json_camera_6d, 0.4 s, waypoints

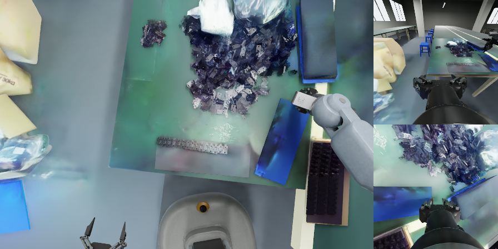R 441 -109 1039, 9 -24 97, 32 -91 -26, 37. L -259 320 889, 12 -79 61, 99 12 -4, 103. Camera 1080, 0 -6 -100
{"right": {"position": [0.441, -0.109, 1.039], "rotation": [-0.943, -0.333, 0.008, 0.320, -0.912, -0.258], "gripper": 0.037}, "left": {"position": [-0.259, 0.320, 0.889], "rotation": [0.041, -0.607, -0.793, 0.992, 0.121, -0.042], "gripper": 0.103}}

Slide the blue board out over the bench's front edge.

{"right": {"position": [0.457, -0.114, 1.054], "rotation": [-0.938, -0.345, 0.030, 0.327, -0.911, -0.253], "gripper": 0.036}, "left": {"position": [-0.259, 0.320, 0.889], "rotation": [0.041, -0.607, -0.793, 0.992, 0.121, -0.042], "gripper": 0.103}}
